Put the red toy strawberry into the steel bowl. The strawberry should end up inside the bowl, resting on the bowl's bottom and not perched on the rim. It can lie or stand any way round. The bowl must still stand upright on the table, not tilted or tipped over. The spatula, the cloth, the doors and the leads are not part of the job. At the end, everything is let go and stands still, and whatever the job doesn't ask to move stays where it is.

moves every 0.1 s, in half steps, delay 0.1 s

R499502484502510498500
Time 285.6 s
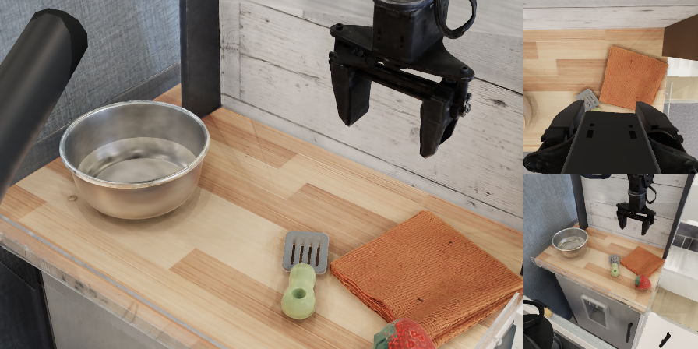C536 R521579374503600505422499562056

R500502465505522495500
R500512431505528493500
R503520402506528491500
R504532389506532491500
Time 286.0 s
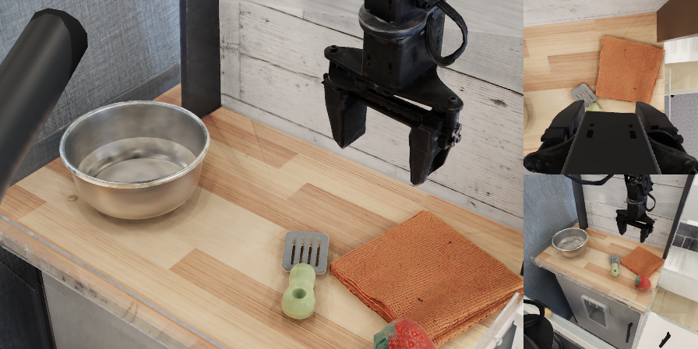C536 R519582366506600506430500571056

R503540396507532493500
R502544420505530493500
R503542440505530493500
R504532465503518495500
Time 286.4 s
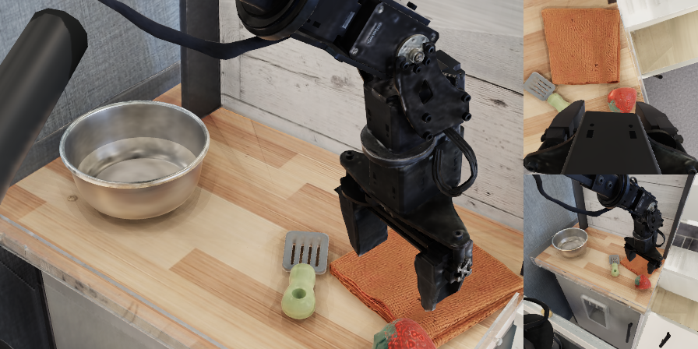C536 R520591349512599508444500583056

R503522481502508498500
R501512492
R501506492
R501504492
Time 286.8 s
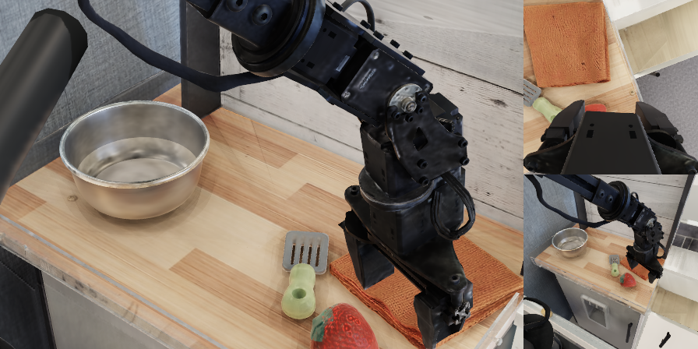C536 R520594347515599508448501586056

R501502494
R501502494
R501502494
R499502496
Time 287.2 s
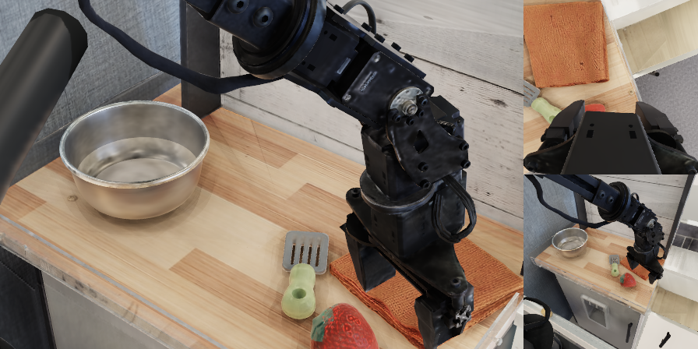C536 R521594346515599508449501586056

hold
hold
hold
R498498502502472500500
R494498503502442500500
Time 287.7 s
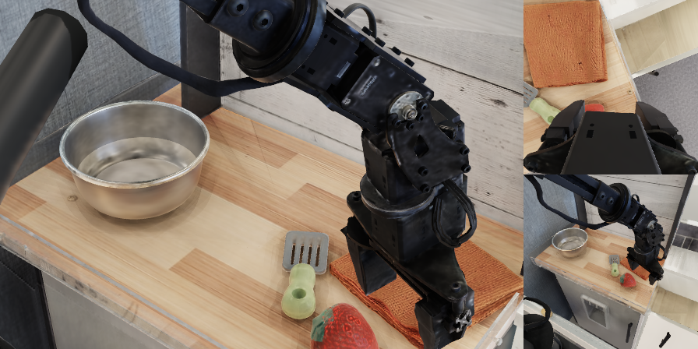C536 R521594346514599509446500584056

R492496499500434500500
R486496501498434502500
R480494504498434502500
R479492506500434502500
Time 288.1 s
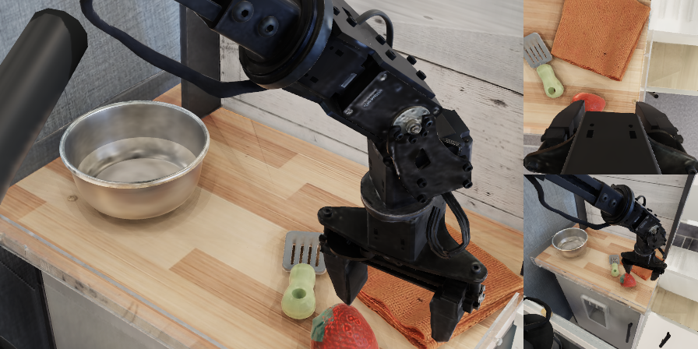C536 R519594347509598515412501548056

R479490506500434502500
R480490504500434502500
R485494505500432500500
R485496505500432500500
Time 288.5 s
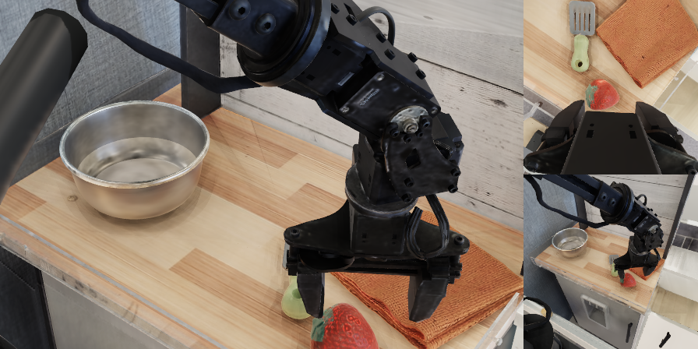C536 R514594347499599516400500499056

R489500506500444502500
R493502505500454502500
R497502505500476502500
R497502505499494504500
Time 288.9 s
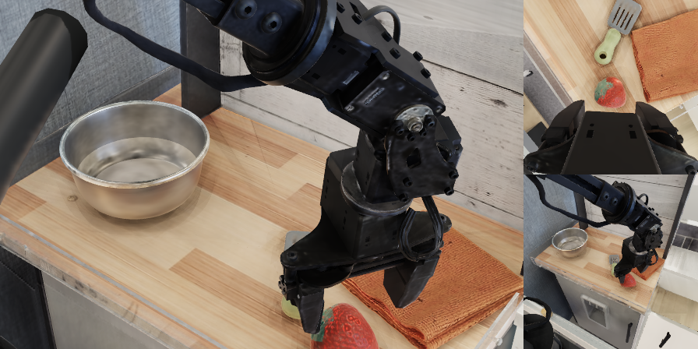C536 R513594347494599515407500464056

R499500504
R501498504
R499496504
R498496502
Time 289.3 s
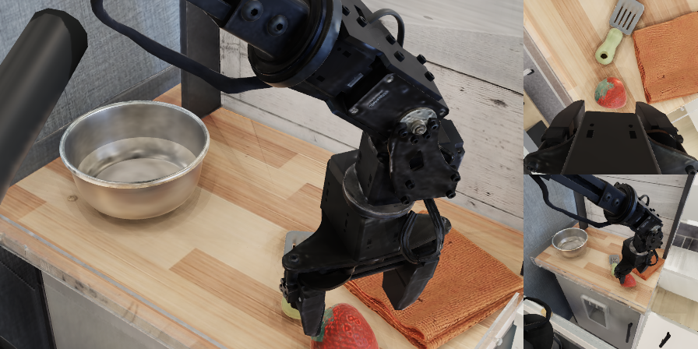C536 R513594347493599515407499463056

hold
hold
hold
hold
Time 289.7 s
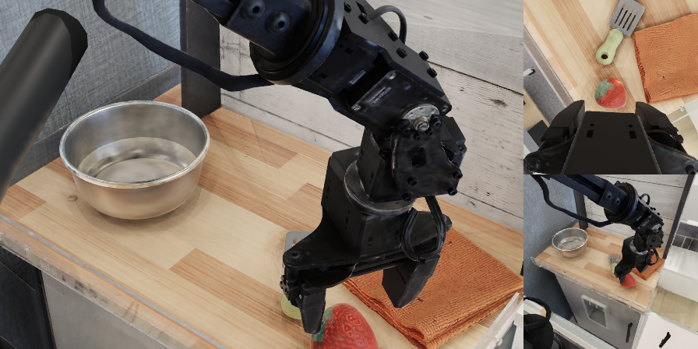C536 R513594347492599515407499463056

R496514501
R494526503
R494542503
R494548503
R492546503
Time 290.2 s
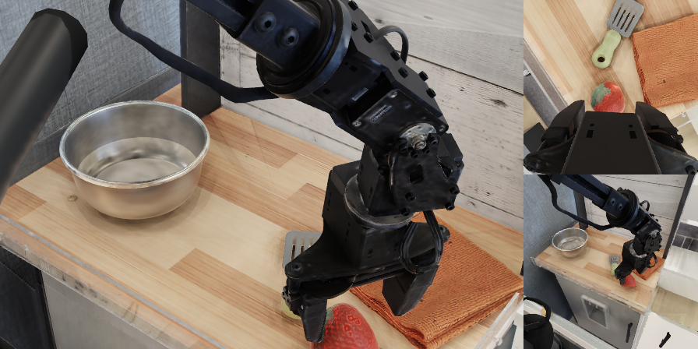C536 R513598348493598516407499463056

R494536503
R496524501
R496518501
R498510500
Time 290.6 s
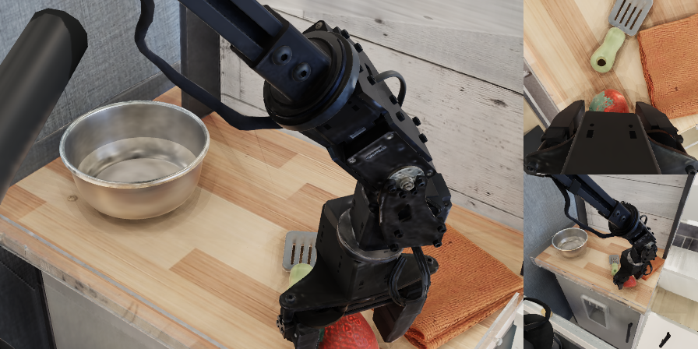C536 R512604349492598516407498462056

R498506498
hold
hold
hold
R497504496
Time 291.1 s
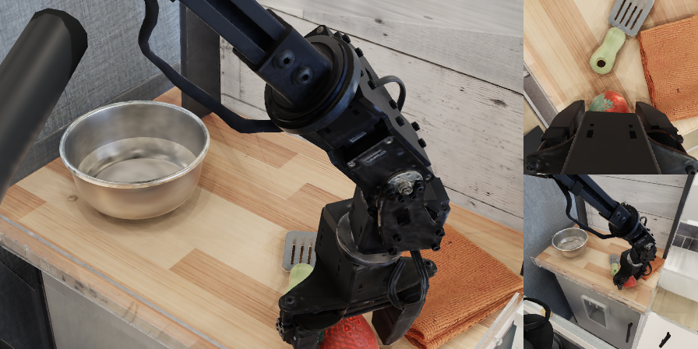C536 R512605349492598515407498462056

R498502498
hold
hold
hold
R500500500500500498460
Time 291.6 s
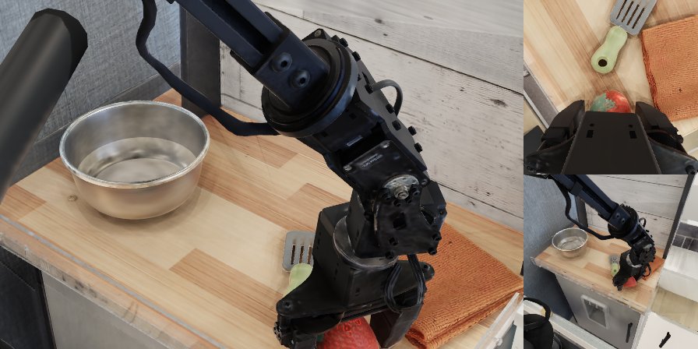C536 R512605349492598515407498462056

R500500500500500500460
R502498500500500500460
R500498500500500500461
R500498500500500500461
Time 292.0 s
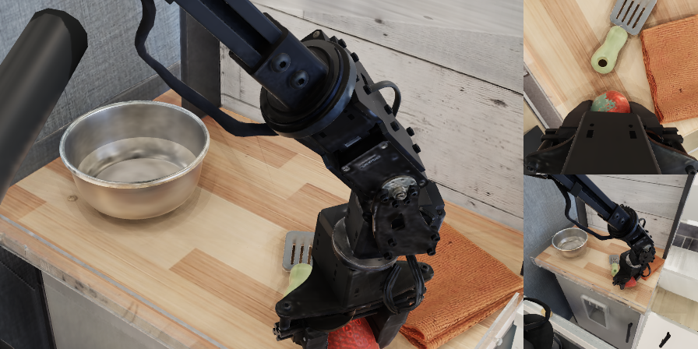C536 R512606349493599515407499462039

R500500500500500500462
R500486500
R500472500
R485446519
R470426536
R451428566501500496490
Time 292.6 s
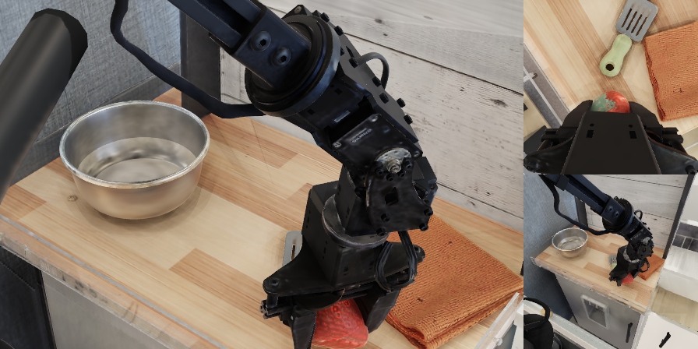C536 R509600350490598515407496464039

R440438584501504494490
R430452594499502496490
R426462597497504496490
R422474599499504496490
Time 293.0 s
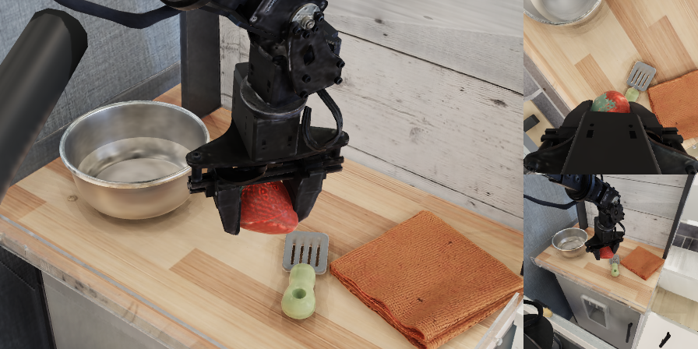C536 R497589366493599514404498472039

R420482600500504498490
R422494597498504498490
R425504593496506499490
R437514577496506499490
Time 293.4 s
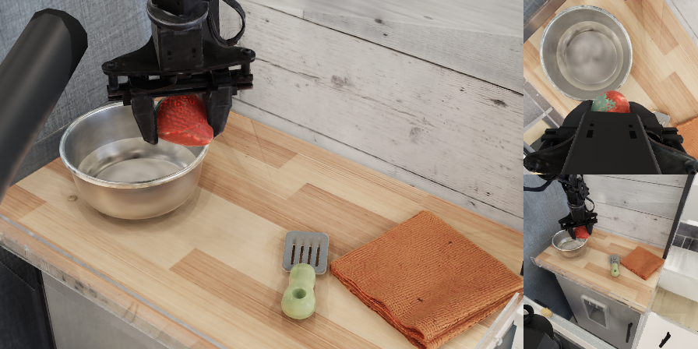C536 R482586385496599514402499480039

R450520560498506498490
R468520538498504498490
R484518521
R494510513
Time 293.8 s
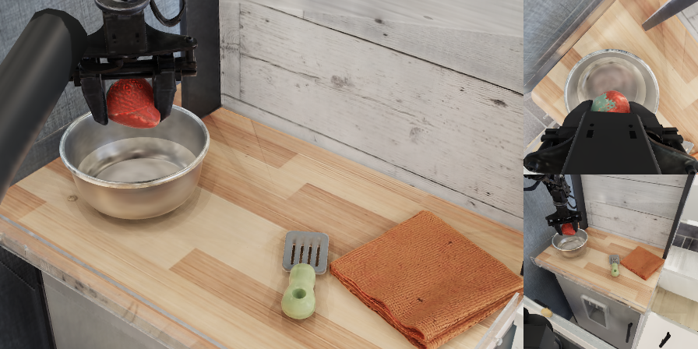C536 R473589395496599511401498484039

R499502508
R503498506
R503498506
R503498506
R503498506
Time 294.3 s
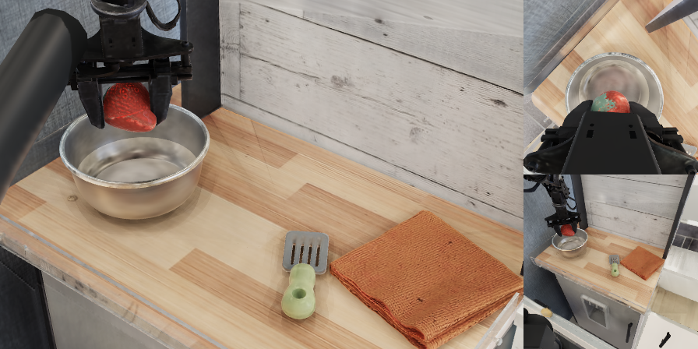C536 R473590395496599510401498484039

R503498504
hold
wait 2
R500516498
R497530492
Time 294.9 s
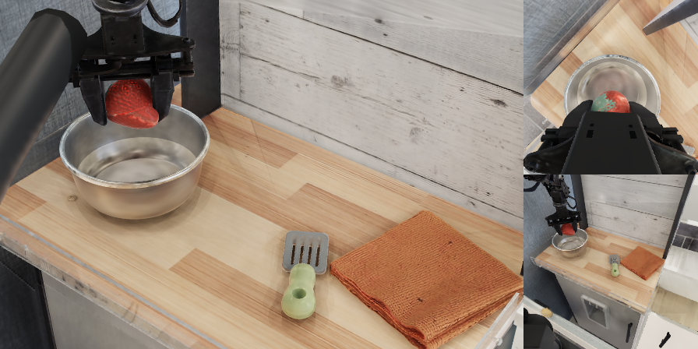C536 R473590396497599512401499484039

R496548491
R496562489
R496558489
R496546491
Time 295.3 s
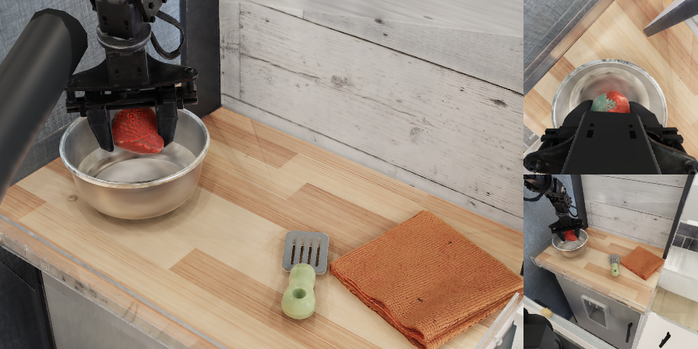C536 R473598397499599514401501485039

R495530495
R497520492
R497512492
R497508492
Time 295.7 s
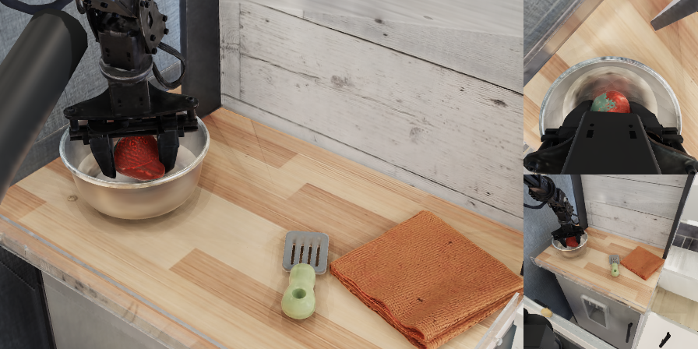C536 R473603397499599513401501485039

R497506494
R497504494
R497504494
R497502494
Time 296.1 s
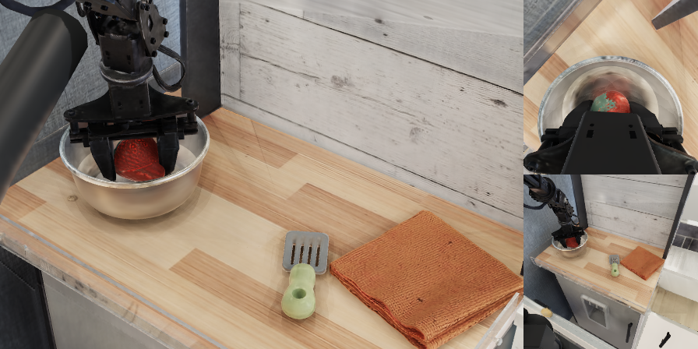C536 R473604397498599513401500485039

R499502494
hold
hold
hold
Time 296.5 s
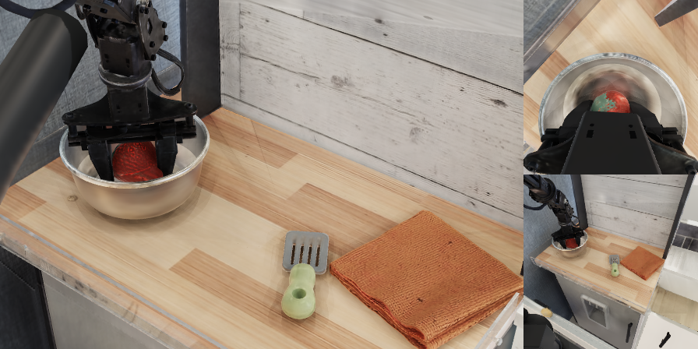C536 R473604396498599512401500485039

hold
R500498502500502500518
R500500500500502500518
R500500500500500500515
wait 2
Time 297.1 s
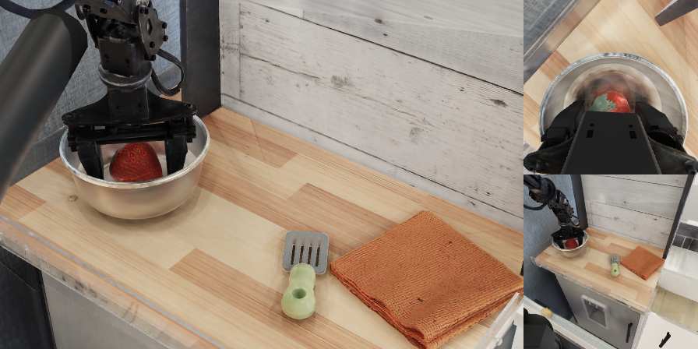C536 R473604396498599512401500485055

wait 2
R500490498
R500480500
R500456500
R500430498
R499410496
